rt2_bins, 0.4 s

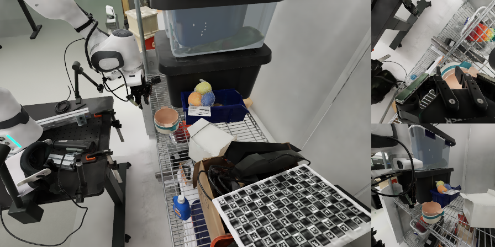R 515 93 141, 7 3 -100, 72 69 7, 36. Camera 613 -675 776, 9 69 -72, 99 -13 0

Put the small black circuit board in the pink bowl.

0 141 166 117 113 122 176 150
